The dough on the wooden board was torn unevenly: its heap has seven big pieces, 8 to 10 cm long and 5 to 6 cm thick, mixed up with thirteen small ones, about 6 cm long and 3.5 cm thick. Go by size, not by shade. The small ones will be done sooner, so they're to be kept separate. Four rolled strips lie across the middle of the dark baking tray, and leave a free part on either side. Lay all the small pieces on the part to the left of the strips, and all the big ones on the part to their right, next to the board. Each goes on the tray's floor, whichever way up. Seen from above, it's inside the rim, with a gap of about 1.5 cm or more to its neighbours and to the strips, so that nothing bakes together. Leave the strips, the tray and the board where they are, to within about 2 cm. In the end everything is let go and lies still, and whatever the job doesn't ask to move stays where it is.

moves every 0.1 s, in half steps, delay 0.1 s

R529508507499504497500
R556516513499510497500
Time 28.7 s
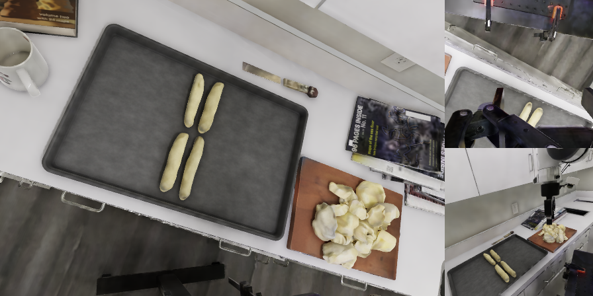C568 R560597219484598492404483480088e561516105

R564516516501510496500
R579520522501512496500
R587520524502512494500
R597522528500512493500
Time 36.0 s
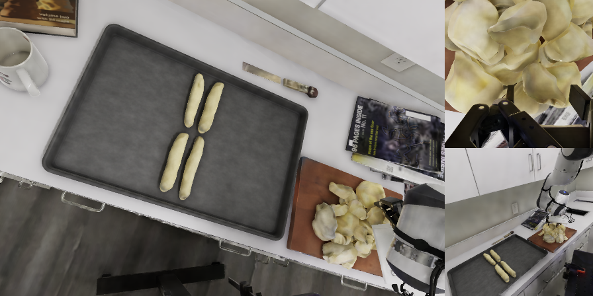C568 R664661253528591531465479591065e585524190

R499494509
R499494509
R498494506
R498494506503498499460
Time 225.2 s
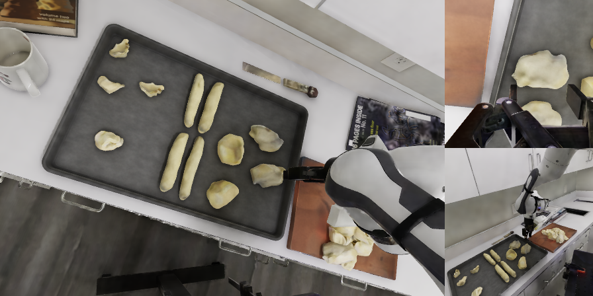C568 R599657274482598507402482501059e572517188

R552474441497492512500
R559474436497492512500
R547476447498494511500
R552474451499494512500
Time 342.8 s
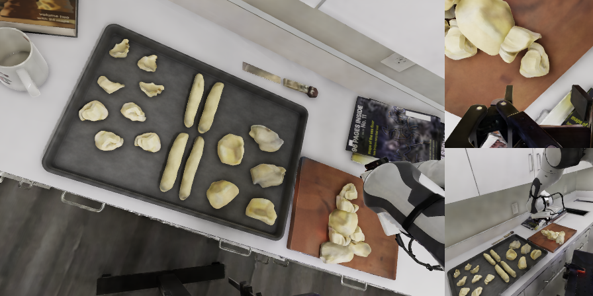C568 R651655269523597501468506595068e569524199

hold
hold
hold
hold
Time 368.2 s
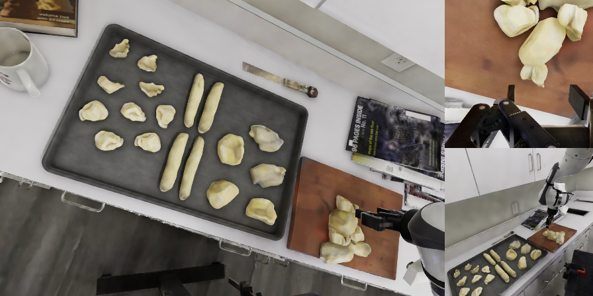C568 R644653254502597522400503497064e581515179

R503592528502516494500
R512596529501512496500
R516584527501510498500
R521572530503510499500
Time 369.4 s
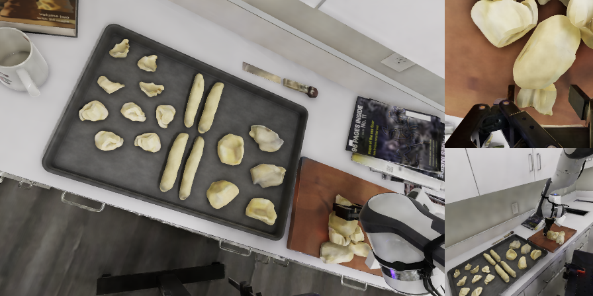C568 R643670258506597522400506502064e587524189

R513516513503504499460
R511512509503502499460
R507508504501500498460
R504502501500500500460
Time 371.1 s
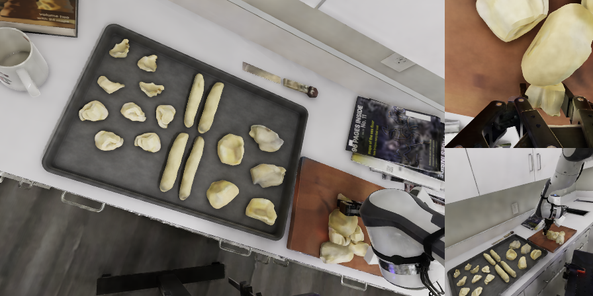C568 R646669260508597524400507505039e587523188

R479370460
R474394463
R471428471495502504490
R471462476495502504490
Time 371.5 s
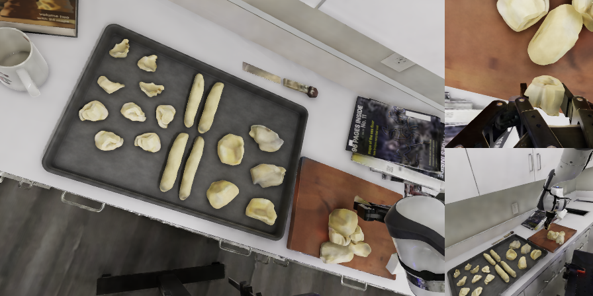C568 R646654257508596525400508503038e582517182

R477486480495504504490
R481494482495504504490
R486492486495504504490
R487488491
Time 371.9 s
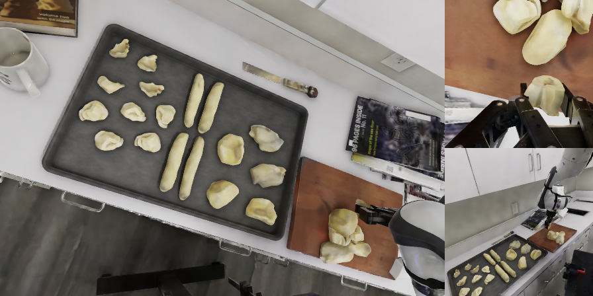C568 R644654256507597524400507503038e580515179

R492486494
R495490497
R497494498
hold
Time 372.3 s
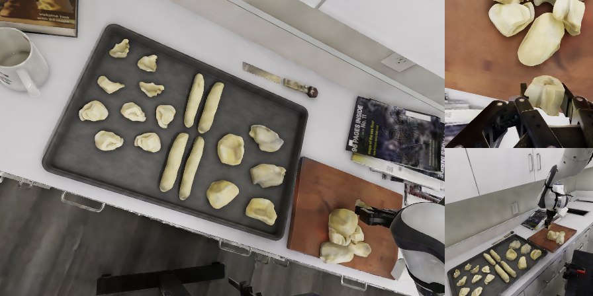C568 R643652255506597523400506504038e579514179

hold
R502504501
R503504502
R503504502
R503504502
R503502502
R503504502
R503504502
R503502502
R503502502
R503502502
R503502502
R503502502
R503502502
R503500502
R502500504
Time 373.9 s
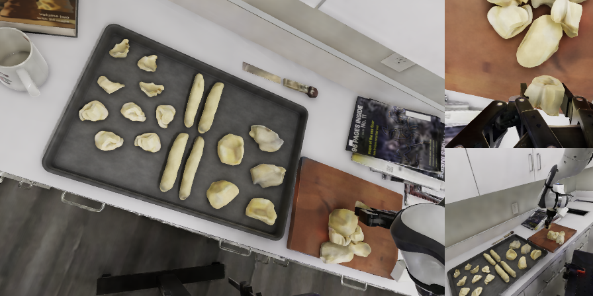C568 R643653255506597523400505504037e578514179

R504500505
R479502520501506498490
R452504536503510499490
R442504541503514499490
R427506548506516499490
R424506546506518499490
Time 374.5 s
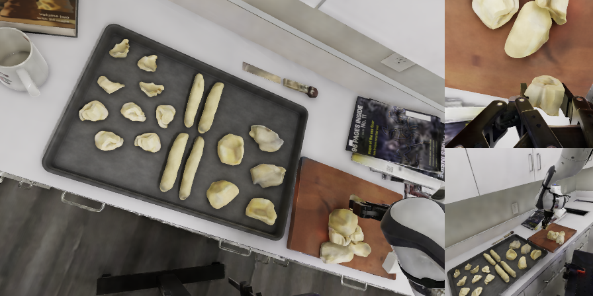C568 R636653261506597523400505509037e577515180

R418508544506520499490
R437506530503518499490
R436506527504518498490
R437504530504520498490
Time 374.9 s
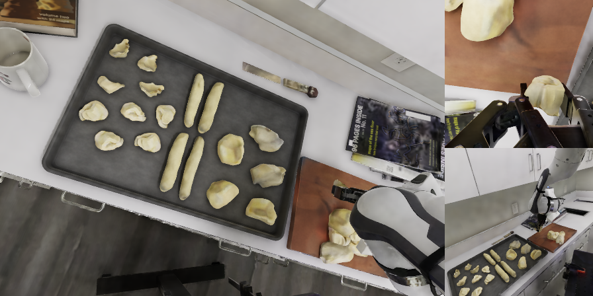C568 R625654269508597525401504516037e573515184

R426506535506520499490
R439504527506516499490
R438506528506516499490
R437506530504518501490
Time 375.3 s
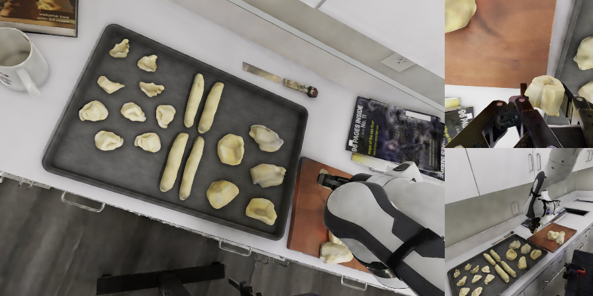C568 R615654275509596526403503524037e569515186

R428506536504520501490
R441504531506518499490
R439504534506518499490
R438506538506518499490
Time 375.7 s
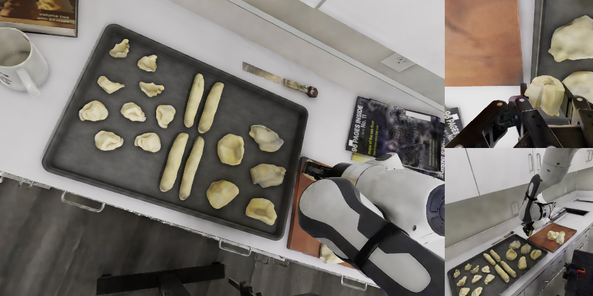C568 R605655281511596527405502532037e564516189

R431506546507520500490
R446506538507516500490
R443506542507516500490
R444508544506518502490
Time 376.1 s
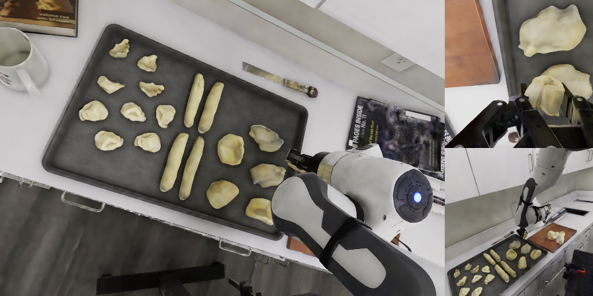C568 R595656287512595529408500539037e558518192

R437506552507520500490
R447506544506516499490
R443508546506518499490
R440508547506518502490
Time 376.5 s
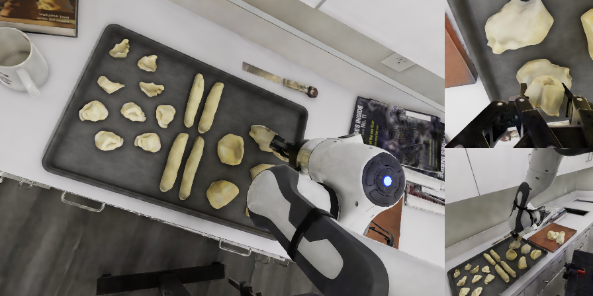C568 R585656293513595530411498546037e551520195

R434508552506520502490
R448506542504516501490
R445508543504518501490
R440510544506520502490
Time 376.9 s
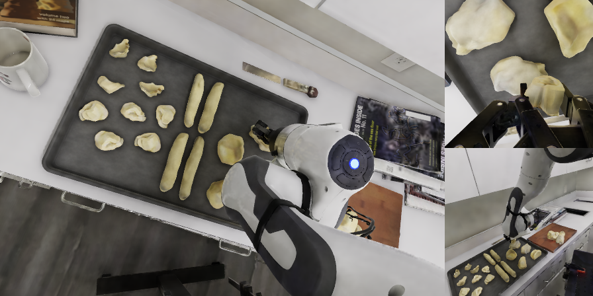C568 R576657300515594532415496552037e544523198

R432510548505522503490
R443510539503518502490
R442510541502518504490
R440510544502520504490
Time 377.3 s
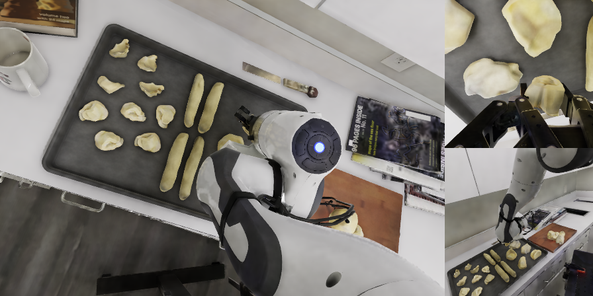C568 R565657308517593534419493558037e536527200

R432510548504522505490
R445508540502518504490
R441512542505518503490
R440512544505520503490
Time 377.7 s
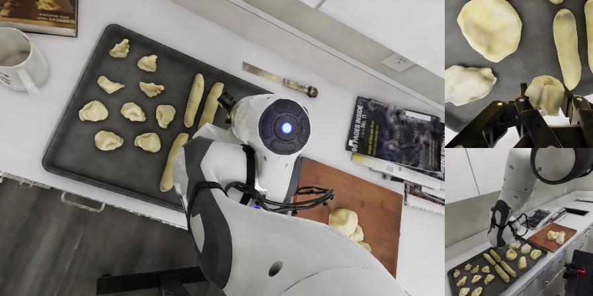C568 R556658314518592535423491563037e530530202

R432512548504522505490
R445510540502518504490
R441510542504518505490
R440512547504520505490
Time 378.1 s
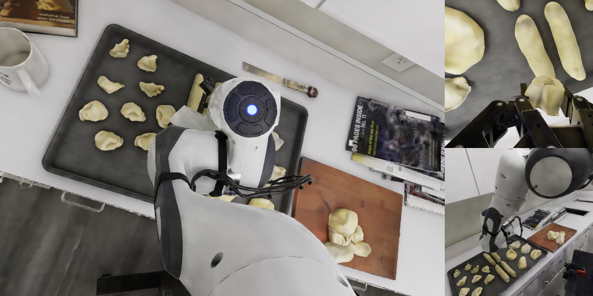C568 R546659320519591536428488568037e523535203

R432512551504522505490
R443512542503520502490
R441512545505520503490
R437514547505520503490
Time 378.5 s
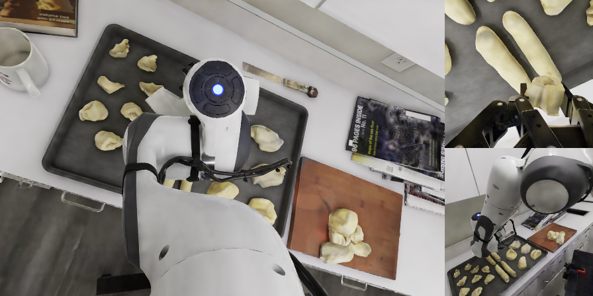C568 R536659326520591537433485573037e517541204

R431514553506522506490
R448514542504518505490
R449522548504518505490
R450530553504518505490
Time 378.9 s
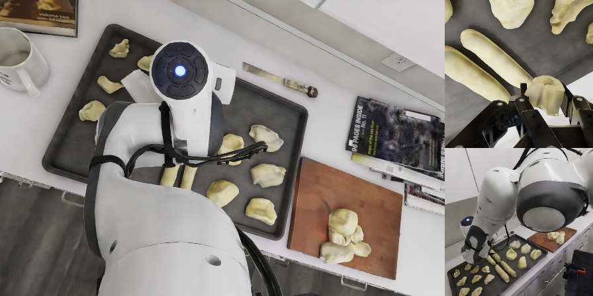C568 R527660333521590539439481577037e512548206

R452532554505518503490
R465544553503516502490
R479552546503514502490
R489554541501512503490
